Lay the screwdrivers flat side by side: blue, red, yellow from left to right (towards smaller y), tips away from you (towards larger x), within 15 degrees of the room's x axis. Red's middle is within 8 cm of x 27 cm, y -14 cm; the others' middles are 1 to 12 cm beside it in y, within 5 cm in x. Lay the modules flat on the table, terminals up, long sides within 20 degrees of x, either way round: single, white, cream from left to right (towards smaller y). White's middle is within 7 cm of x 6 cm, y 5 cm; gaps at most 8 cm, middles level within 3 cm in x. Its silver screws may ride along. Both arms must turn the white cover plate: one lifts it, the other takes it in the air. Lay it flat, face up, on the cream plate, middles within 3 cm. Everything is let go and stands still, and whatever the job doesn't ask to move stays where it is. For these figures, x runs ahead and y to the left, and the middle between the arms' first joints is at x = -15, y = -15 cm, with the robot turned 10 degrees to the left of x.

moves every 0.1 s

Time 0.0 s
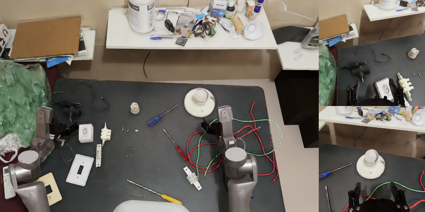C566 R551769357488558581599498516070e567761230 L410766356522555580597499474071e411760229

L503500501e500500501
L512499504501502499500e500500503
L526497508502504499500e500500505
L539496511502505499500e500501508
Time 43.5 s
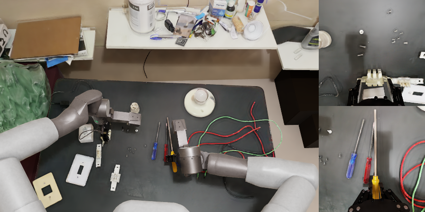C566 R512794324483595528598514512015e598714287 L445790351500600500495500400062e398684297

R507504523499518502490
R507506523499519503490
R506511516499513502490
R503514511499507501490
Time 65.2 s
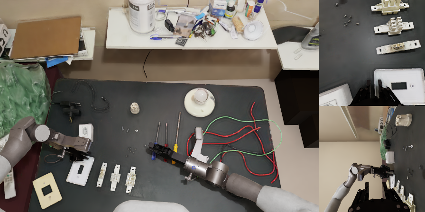C566 R488770329408500540500600500031e607730261 L425801328549586488476500403017e372697271

L500501499500500500492
L500502499500500499492
L500503499500500500495
L499503499
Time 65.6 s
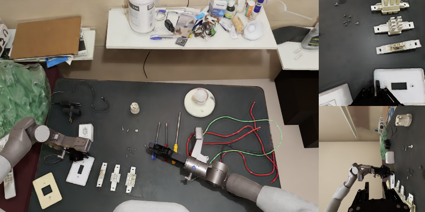C566 R488770329408500540500600500031e607730261 L424802327549586488476500403007e372697271

hold
hold
L500501500500501500495
L500501500500501500495
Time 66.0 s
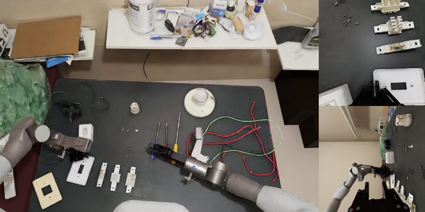C566 R488770329408500540500600500031e607730261 L425802328549586488476501403003e372697271

hold
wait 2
L500493499
L500485500
L500474502
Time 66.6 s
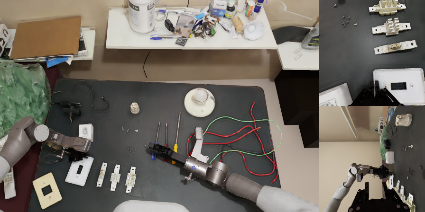C566 R488770329408500540500600500031e607730261 L424799326549586487475499403003e371696270

L501466503
L502476504
L502490504
L501497501
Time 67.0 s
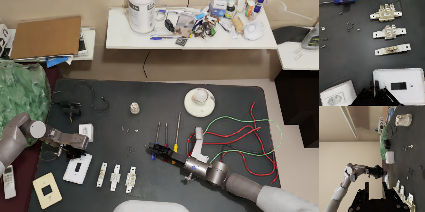C566 R488770329408500540500600500031e607730261 L424792327549586488475500403003e370693267

L501498501
L501498501
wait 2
R489501500 L502487503500491500499
R477502501 L504475505500483500499
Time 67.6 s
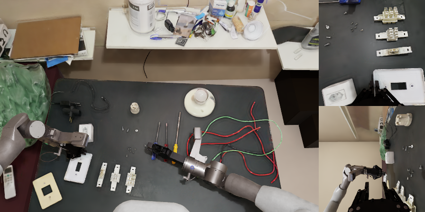C566 R485770329409501541500600500031e605731262 L425789328550586491484499401003e369692265

R471502500 L508470509501481499499
R471503500 L511471512501481499499
R472503500 L514475516501481500499
R472502501 L517479519501481500499
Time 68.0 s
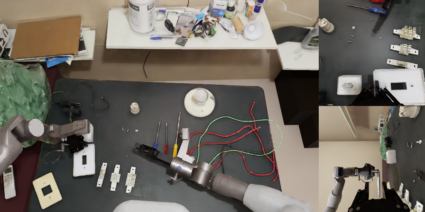C566 R475771329409500540500600500031e599737265 L428779333550586505510500401003e366690258

R483501500 L520484521501482500499
R494500500 L520488522501482500499
L521491522500482500499
L521494522500481500499
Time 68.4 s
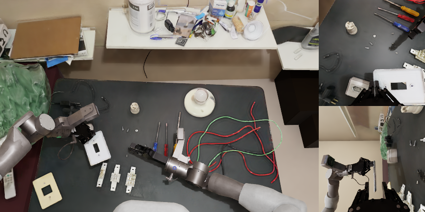C566 R471771329408500540500600499031e597739266 L436773344546586522543500410003e367690262

L519496518500484501499
Re499503496 L517498514500488501499
R492500504e493507499 L513498511500492500499
R485500508 L509499507500494500499
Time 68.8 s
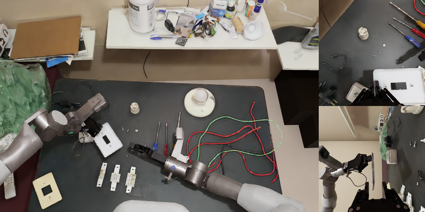C566 R469772330409501540501600499031e595740266 L442772350541586529558501418003e369691267

R488498505 L504500504500497500499
R490498505 L502501500
R490499506
R489498506
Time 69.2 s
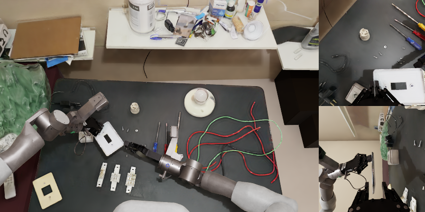C566 R464772331408501540500600499031e591742268 L443772351541586530559500419003e370691267

R493499505
R495499505
R495500504
R494499504
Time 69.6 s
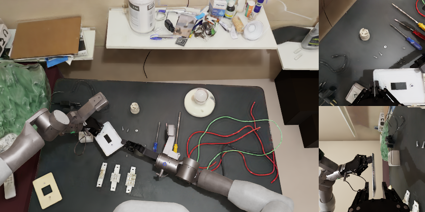C566 R462772332408500540500600499031e589743269 L443772351541586530559500419003e370691267

R495499503
R496499504
R495499504
R497499503
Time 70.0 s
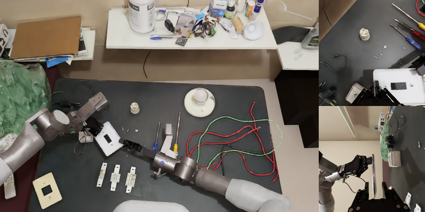C566 R460772333408500540500600499031e587744270 L443772351541586530559500419003e370691267

R499499502
R500500501500500500469
R500499501500500500469
R500499501500500500482
